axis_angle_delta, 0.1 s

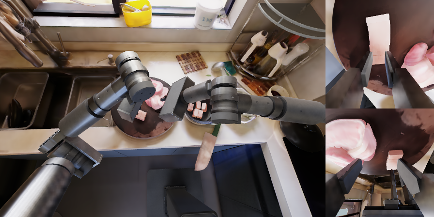R 492 146 127, 22 48 -85, -92 40 -1, 49. L 482 243 100, 2 5 -100, 91 -41 0, 17. Camera 249 172 654, 40 -6 -92, -4 -100 5

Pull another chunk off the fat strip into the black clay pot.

right position: -2.3 4.4 -3.4; rotation: 0.91 -0.34 0.25 3.8; gripper: 5.0
left gripper: 1.6
